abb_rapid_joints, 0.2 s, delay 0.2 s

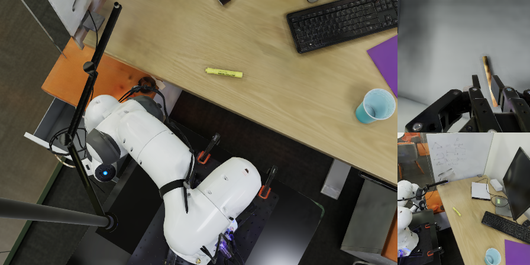R joints 74 98 12 -75 -146 152 25, 512 -30 384, 44 -24 -87, -89 -19 -40, 22. Camera -2 66 2156, 11 -19 -98, -87 -49 0
MoveAbsJ [73.9,98.4,11.8,-75.4,-146.5,151.7,25.3], vmax, fine, tool0;
g_MoveTo 22.3;

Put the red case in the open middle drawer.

MoveAbsJ [74.5,92.9,11.0,-81.9,-141.2,152.8,22.4], vmax, fine, tool0;
g_MoveTo 22.4;
